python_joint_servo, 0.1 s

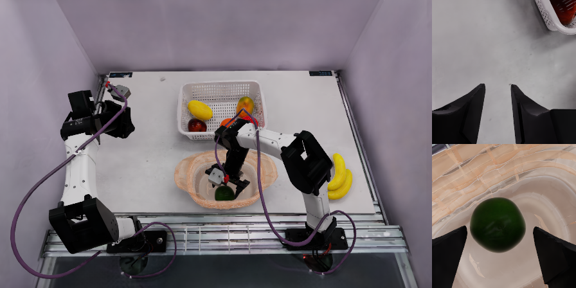R joints 45 116 85 -75 -48 -111, 155 2 69, -67 38 -64, 50 86 -2, 83. L joints 15 75 70 -43 29 28, 339 327 215, 69 -32 -65, -42 -91 1, 35. Camera -172 19 959, 50 1 -86, -1 -100 -2
right.servo_j([0.789, 2.027, 1.478, -1.317, -0.846, -1.938])
right.gripper.move(0.083)
left.servo_j([0.267, 1.316, 1.225, -0.753, 0.509, 0.489])
left.gripper.move(0.035)

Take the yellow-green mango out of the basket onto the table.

right.servo_j([0.787, 2.004, 1.491, -1.339, -0.849, -1.944])
right.gripper.move(0.084)
